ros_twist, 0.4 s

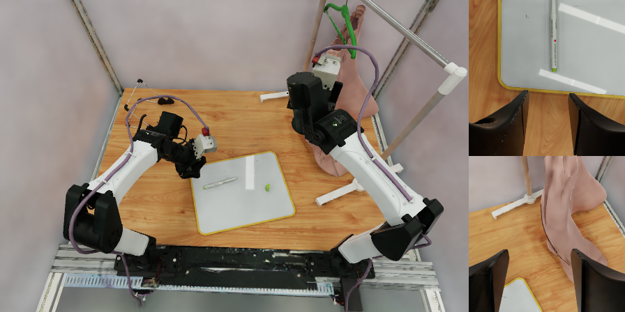R 373 -182 384, 91 -31 -28, -32 -95 1, 60. L 272 160 142, 19 -59 -79, -95 -32 0, 39. Camera -184 13 963, 53 2 -85, 3 -100 -1

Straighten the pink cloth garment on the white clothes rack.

right_twist: {linear: {x: 0.096, y: -0.047, z: 0.074}, angular: {x: -0.08, y: -0.23, z: -0.17}}
right_gripper: {position: 0.061}
left_twist: {linear: {x: 0.000, y: 0.000, z: 0.000}, angular: {x: 0.00, y: 0.00, z: 0.00}}
left_gripper: {position: 0.040}
